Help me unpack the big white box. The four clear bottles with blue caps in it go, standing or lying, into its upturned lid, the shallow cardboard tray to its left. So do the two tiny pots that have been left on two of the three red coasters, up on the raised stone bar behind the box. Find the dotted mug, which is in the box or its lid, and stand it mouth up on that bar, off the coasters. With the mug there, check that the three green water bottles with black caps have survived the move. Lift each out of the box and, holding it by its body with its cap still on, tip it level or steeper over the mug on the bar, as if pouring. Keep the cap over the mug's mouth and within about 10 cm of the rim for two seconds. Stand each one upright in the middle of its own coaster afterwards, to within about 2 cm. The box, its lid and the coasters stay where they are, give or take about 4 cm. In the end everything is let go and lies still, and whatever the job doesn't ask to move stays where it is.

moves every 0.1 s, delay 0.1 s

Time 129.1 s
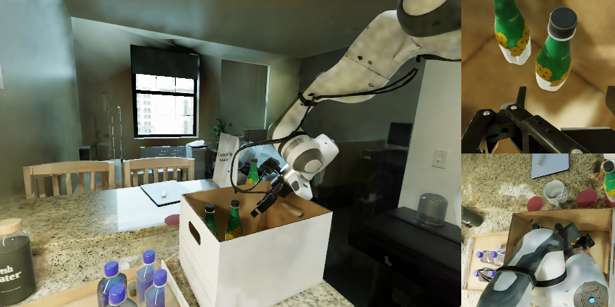C511 R519588439440577523536501593083e588457354

R501498499
R501498499
R501498498
R501498498
R501498498
R501498498
R501498499
R501498498
R501499498
R502499498
R502500498
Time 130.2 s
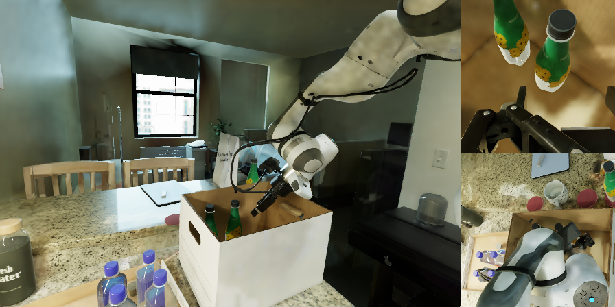C511 R519588439440577523536500593083e588457354

R502501497
R501501497
R501500498
hold
hold
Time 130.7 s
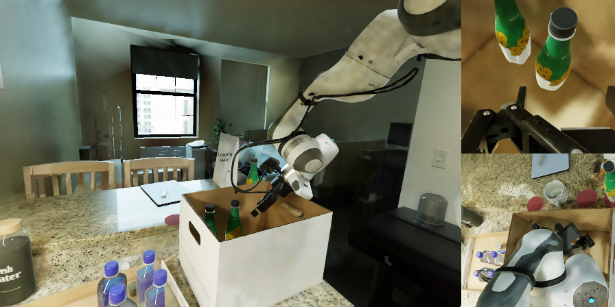C511 R519588438440577523536500593083e588457353

hold
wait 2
R494508502
R488515504
R477530508
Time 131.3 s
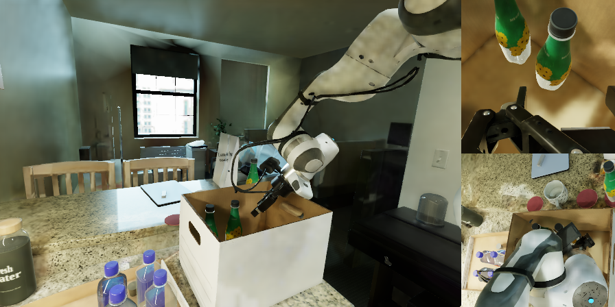C511 R519588438440577523536501593083e587457354

R468544514
R462552520
R460557524
R464554525
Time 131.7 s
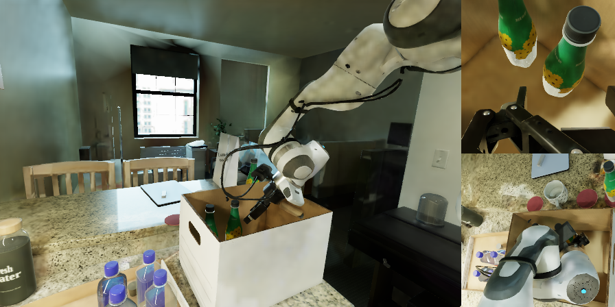C511 R511596438441578521535501594083e585462360

R469549526
R476540524
R481533522502502501500
R488523519503502500500
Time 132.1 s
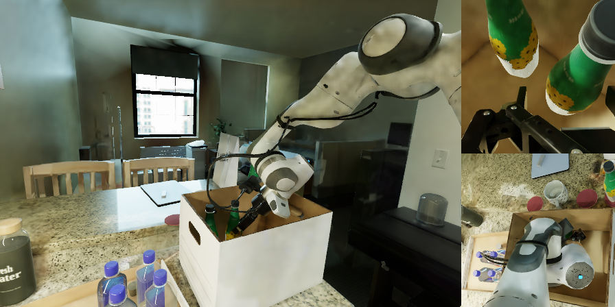C511 R503607441440577520535502594083e581473370

R493516516503502500500
R496512513
R497509511
R498509510
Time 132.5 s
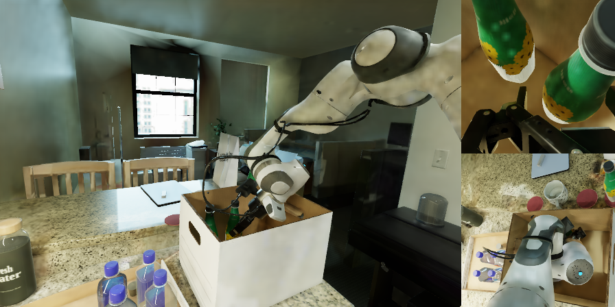C511 R501610443440577521535502594083e580476373

R498509509
R498509507
R499508505
R499505503
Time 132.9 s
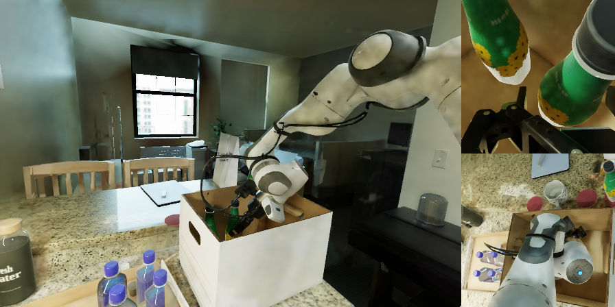C511 R501612445440577523536500593083e579478374

R500501502
hold
R500497500
R500497499
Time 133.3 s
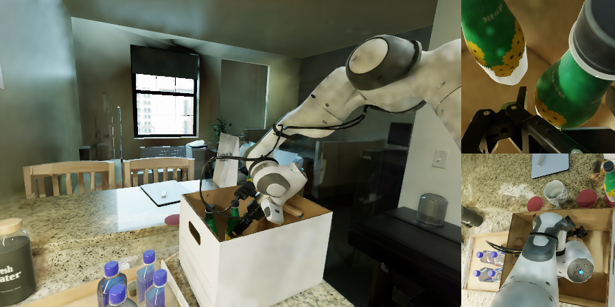C511 R500613446440577523537500593083e579480375

R501498498
R501498498
R501498498
R501498498
R501498498
R501498498
R501498498
R501498498
R501498498
R501499497
R501499497
R501500498
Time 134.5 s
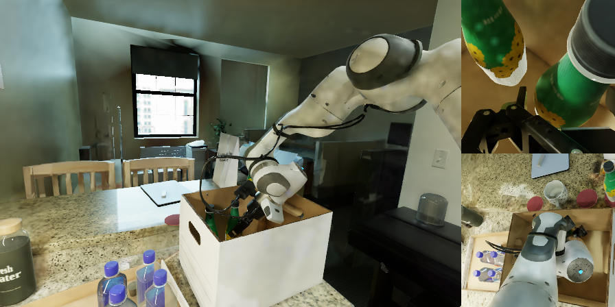C511 R500612446440577524537500593083e579479375

hold
hold
hold
hold
R500500500499500500460
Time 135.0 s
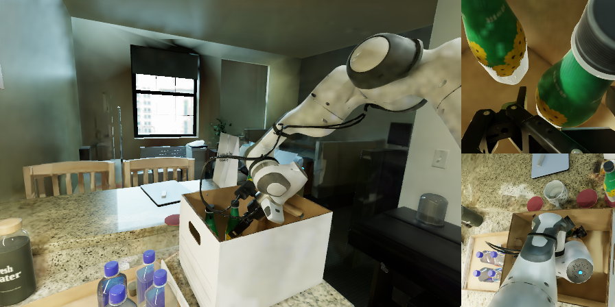C511 R500612445440577523536500593083e579479375

R500500500499500500460
R500500500499500500460
R500500500500499500460
R499500500500499500460
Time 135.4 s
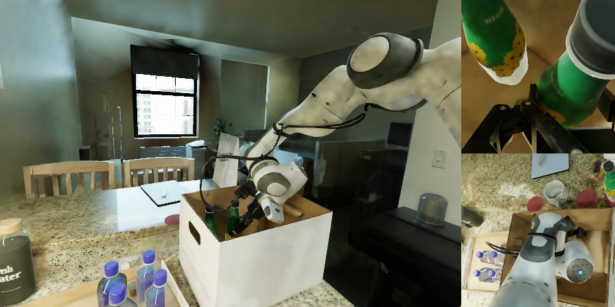C511 R501612445440577524537500593063e579479375

R499501500500499500460
R499501500500499500460
hold
hold
